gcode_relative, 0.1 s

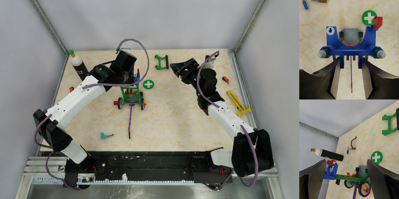R 396 -147 265, 91 41 -9, 16 -55 -82, 76. L 345 93 245, 70 -3 -71, -5 -100 0, 38. Camera -158 -46 946, 49 4 -87, 1 -100 -4

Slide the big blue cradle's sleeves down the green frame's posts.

T1 G91 G1 X0.0 Y0.0 Z0.0 A0.0 B0.0 C0.0 S75.7
T2 G91 G1 X-0.4 Y0.0 Z-2.6 A0.0 B0.0 C0.0 S25.0
